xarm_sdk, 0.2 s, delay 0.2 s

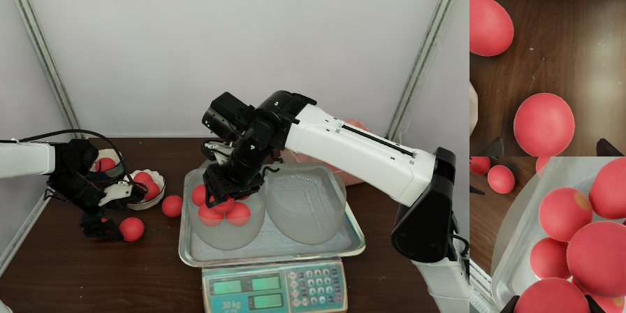R 259 39 195, 11 39 -91, 55 -79 -27, 51. L 303 287 61, 2 -49 -87, -100 -9 3, 78. Camera -162 14 657, 77 -1 -64, -1 -100 0
right.set_servo_cartesian([259.4, 39.2, 194.6, -163.4, -17.5, 29.6])
right.set_gripper_position(457)
left.set_servo_cartesian([303.1, 287.5, 60.9, 177.9, -29.3, -83.7])
left.set_gripper_position(703)

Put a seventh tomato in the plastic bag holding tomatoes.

right.set_servo_cartesian([251.7, 44.6, 177.3, -160.5, -16.3, 28.8])
right.set_gripper_position(436)
left.set_servo_cartesian([309.1, 274.9, 32.6, 179.0, -29.4, -82.4])
left.set_gripper_position(710)
